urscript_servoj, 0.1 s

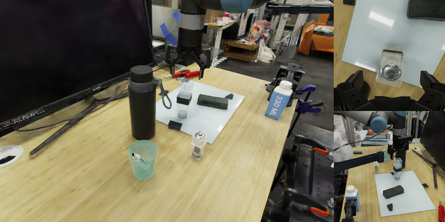R joints -192 -73 99 -117 -90 58, 592 14 175, 0 0 -100, -94 -35 0, 85. Camera 303 581 450, 45 -70 -56, -83 -56 4
servoj([-3.3481, -1.2689, 1.7335, -2.0338, -1.5689, 1.0039])
rq_move(0)

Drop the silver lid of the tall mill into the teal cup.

servoj([-3.3479, -1.2703, 1.7307, -2.0291, -1.5690, 1.0043])
rq_move(12)
